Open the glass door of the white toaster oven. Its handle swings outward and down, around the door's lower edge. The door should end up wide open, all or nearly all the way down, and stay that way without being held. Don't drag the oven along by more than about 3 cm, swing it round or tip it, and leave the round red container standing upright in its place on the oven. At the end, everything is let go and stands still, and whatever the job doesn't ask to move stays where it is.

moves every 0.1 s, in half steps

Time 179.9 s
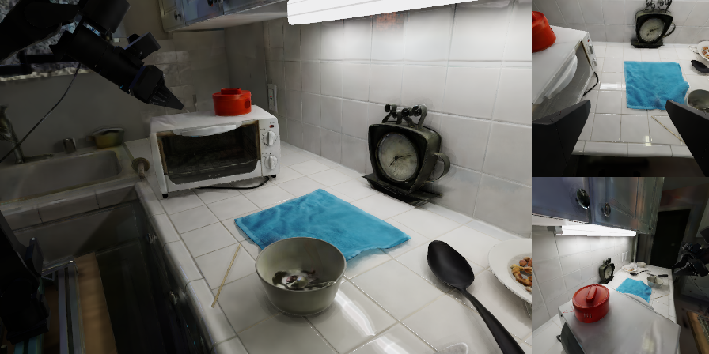C523 R452528420566566537550499413086

R502508511513504501500
R503516522525510502500
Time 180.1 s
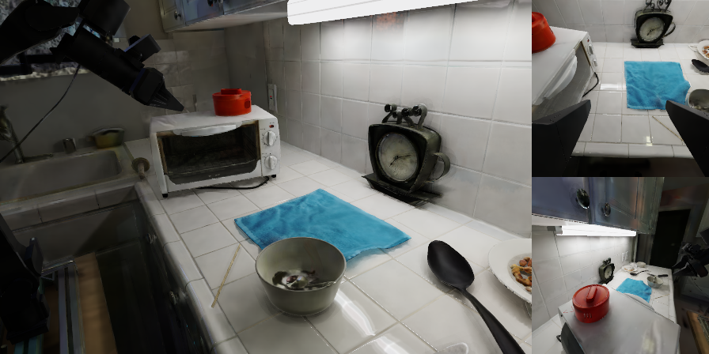C523 R452530421566564539548503412086

R507526536542516506492
R506528546555520507492
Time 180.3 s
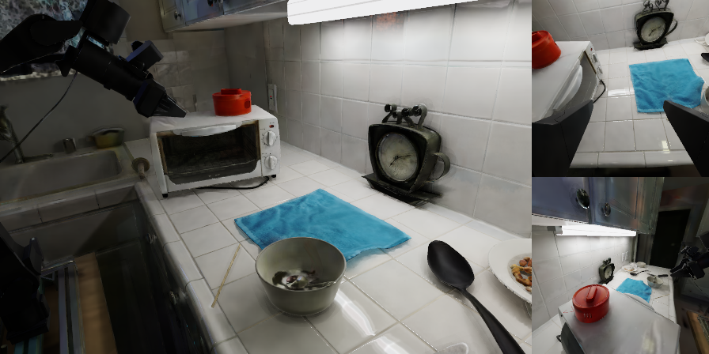C523 R452532425568559544542518411078

R506530549561518510492
R506532549561516513500
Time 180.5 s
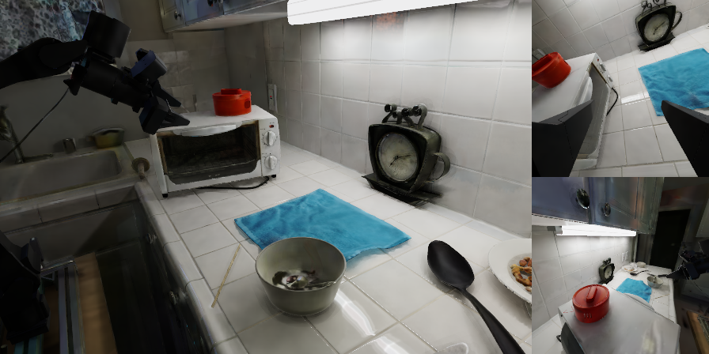C523 R453535430569551551535538415072

R506532549559512514491
R504532550560510515500
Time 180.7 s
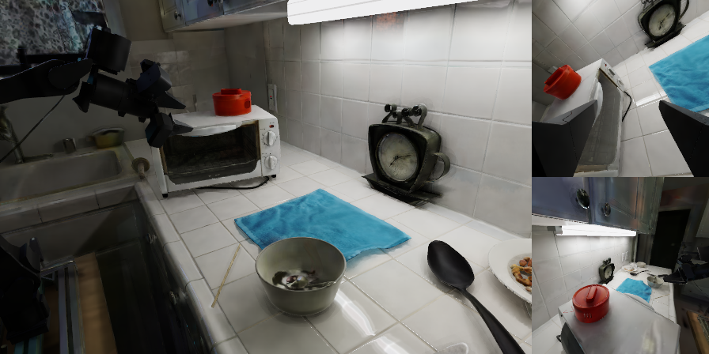C523 R454539435569544558529556423067

R506530549560506518491
R506532549558504519500
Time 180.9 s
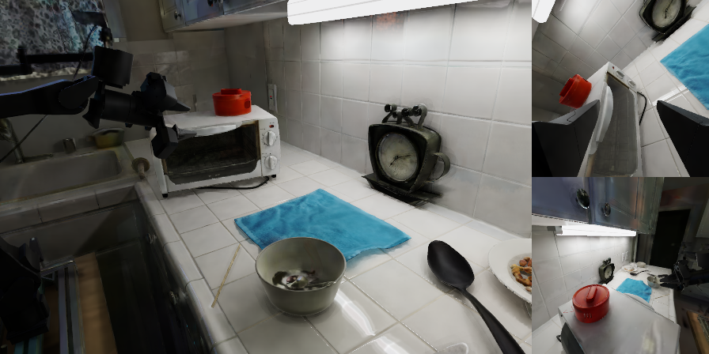C523 R455542440568535564523573436061

R506530549558502519491
R505532547558500522500
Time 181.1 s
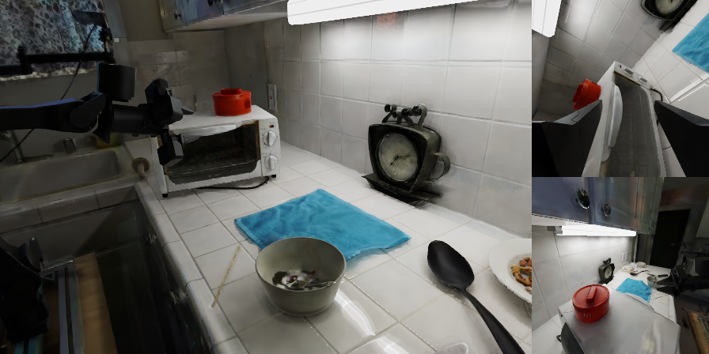C523 R455544445567526569517586451056

R505530544553496523492
R504530543550494522500
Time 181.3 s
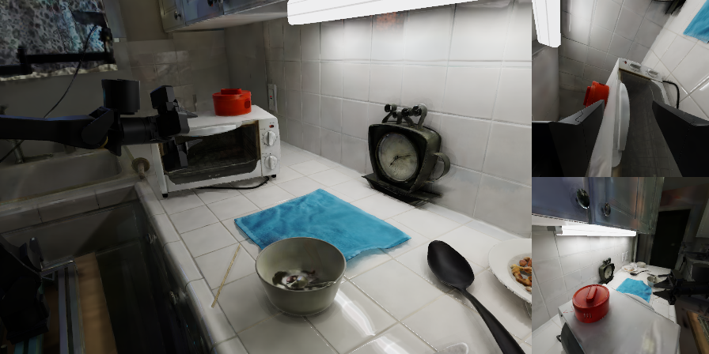C523 R456547449565518574510594468051

R503522534538494518495
R503516527529496515500
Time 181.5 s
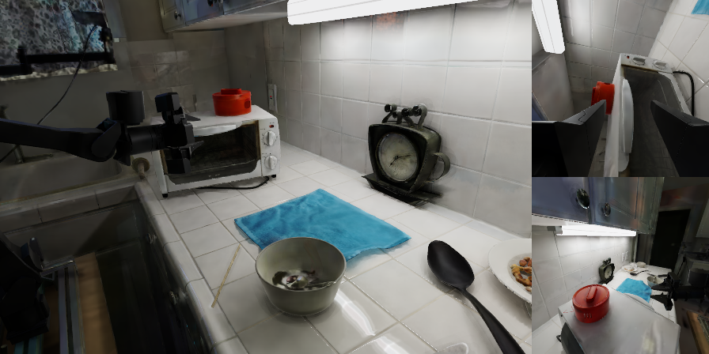C523 R456549452563512577504598480050

R503508512514498507500
R501504504507498503500
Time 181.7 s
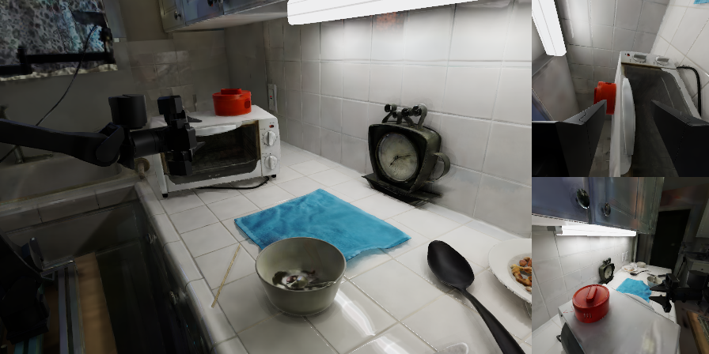C523 R456550454562510578502599485050

hold
hold
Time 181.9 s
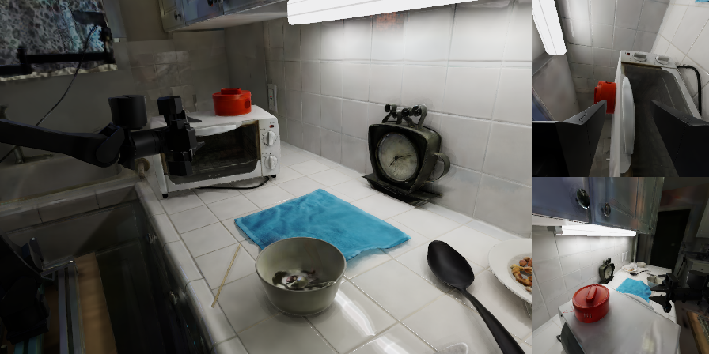C523 R456550454561510578502599485050

hold
hold
R506508532
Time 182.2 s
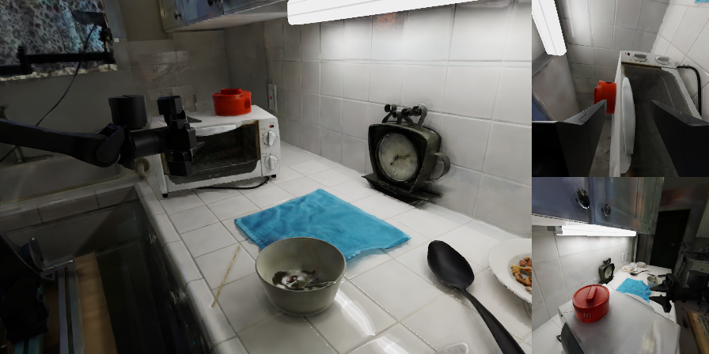C523 R456551454561510578502599485050

R511514564503500498500
R515512574503500498493
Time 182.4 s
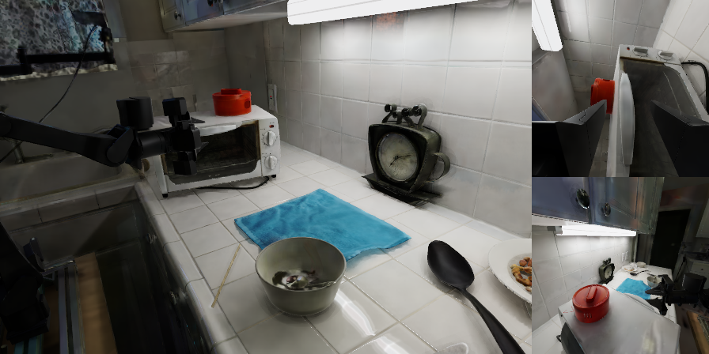C523 R457552462561509579503599485047

R518508567502500499493
R514502546500500500487
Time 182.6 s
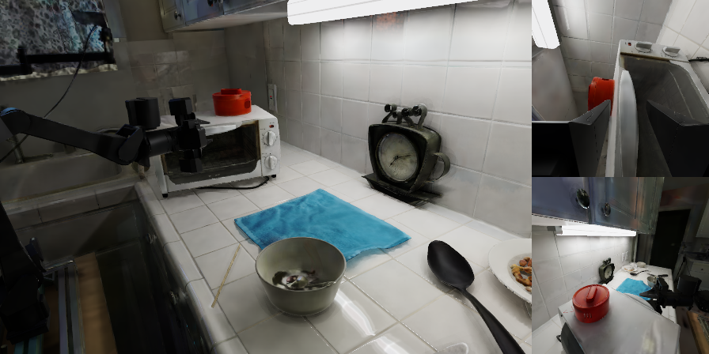C523 R459553468561509579504599486038

R509500528500502500491
R505500511500502500473
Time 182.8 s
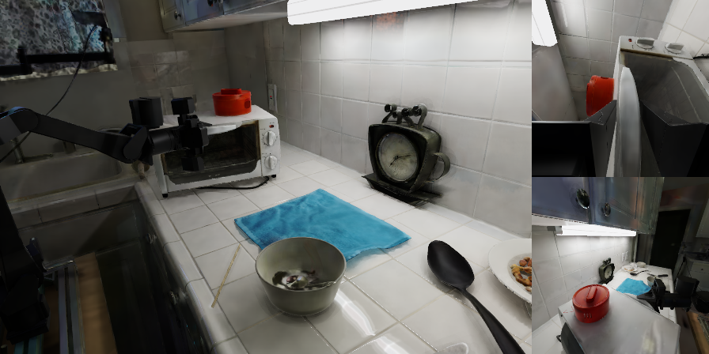C523 R460554470562509578504599485024

R502498506500500500483
R500498500500500500487
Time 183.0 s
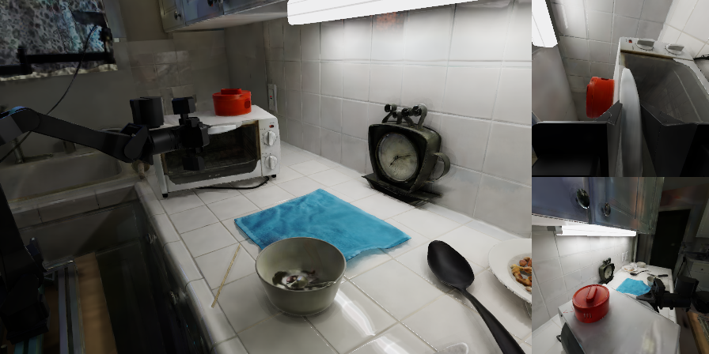C523 R460553470562509578503599485014

R500500500500500500495
R501500502500500500495
R500500500500500500495
R500500500500500500505
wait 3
R504504488503500501500
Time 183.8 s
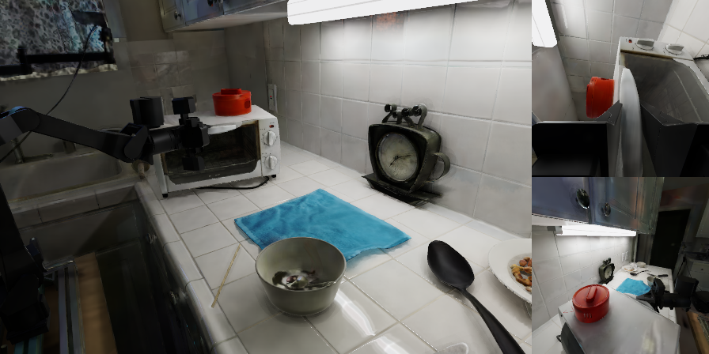C523 R460553470562509578503599486014

R508506476
R514516455506500501500
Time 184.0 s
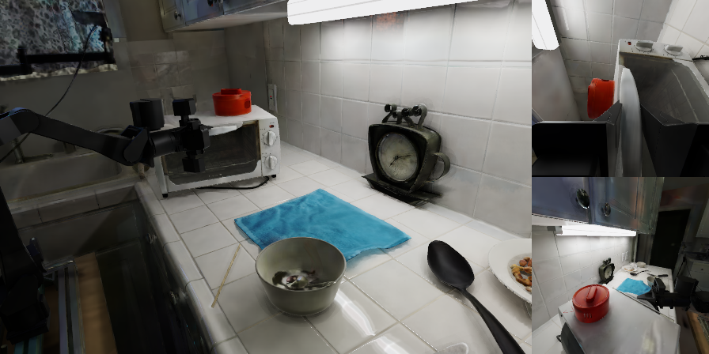C523 R461554467561508579503599488015

R517520441508500502500
R518530436509500503507
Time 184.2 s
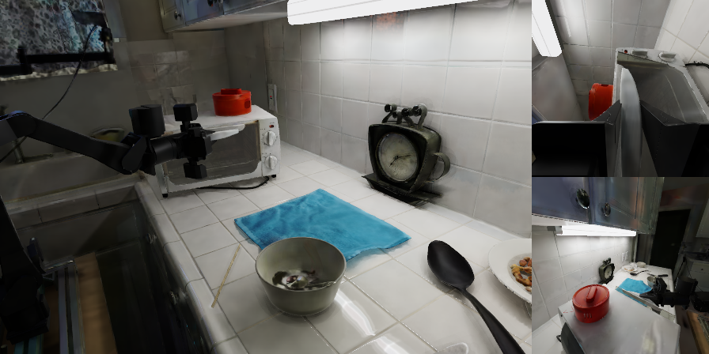C523 R463556461561505579502600492016

R520534436509500503500
R518538443507500503508
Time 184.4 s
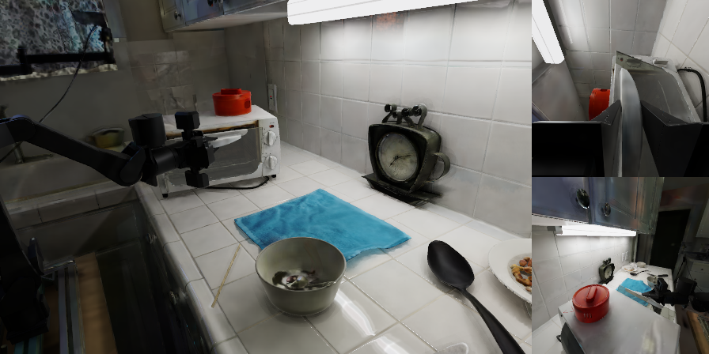C523 R465559455561503579501600495018

R515538450506500501500
R510532465506500501500
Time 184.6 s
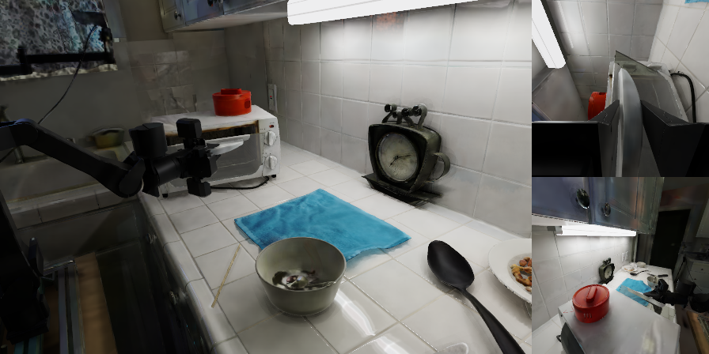C523 R466562450561501579501600498020

R507528474
R503512486483500497540
